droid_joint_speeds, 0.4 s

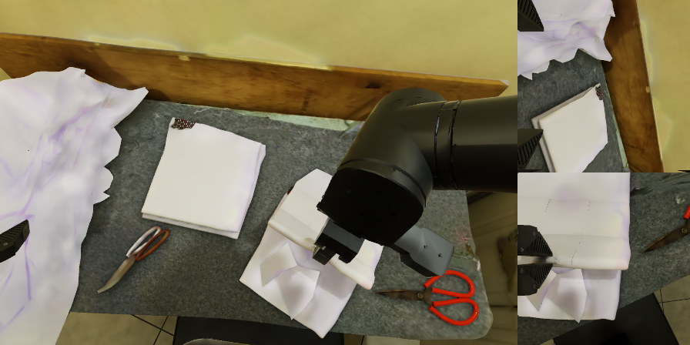R joints 38 -161 -45 -123 40 -53 13, 268 -99 151, -3 1 -100, -90 43 4, 9. L joints 38 26 81 -147 26 65 -74, 266 442 238, 73 -32 -60, -41 -91 0, 108. Camera 157 12 758, 38 4 -92, 11 -99 0

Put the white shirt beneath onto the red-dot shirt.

[0.25, -0.03, 0.01, -0.11, -0.03, 0.24, 0.13, 1.00, 0.00, 0.00, 0.00, 0.00, 0.00, 0.00, 0.00, 0.00]
